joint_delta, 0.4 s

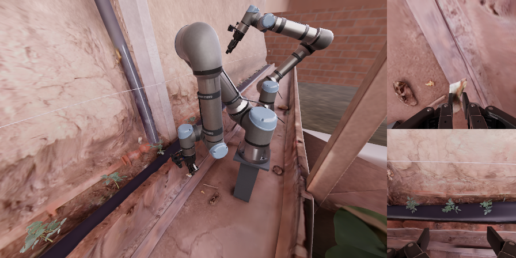R joints -72 -53 -112 -78 81 16, 371 -371 620, 47 -1 -88, -1 -100 1, 88. L joints -45 -132 -148 3 89 -17, 299 403 22, -6 -10 -99, 88 -48 -1, 19. Camera 6 959 690, 39 -77 -50, -89 -46 0

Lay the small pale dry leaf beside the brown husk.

R500500500500500500501 L754336481657495540481
